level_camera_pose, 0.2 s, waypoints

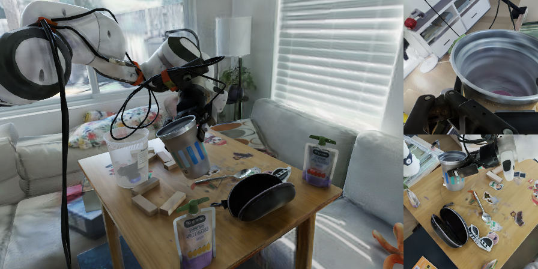R -47 246 542, -12 39 -91, -87 41 29, 83. Camera 398, -1 38 92, 100 3 0
R488562386488539409413541529083

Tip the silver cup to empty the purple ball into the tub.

R487560392492535407420554527083
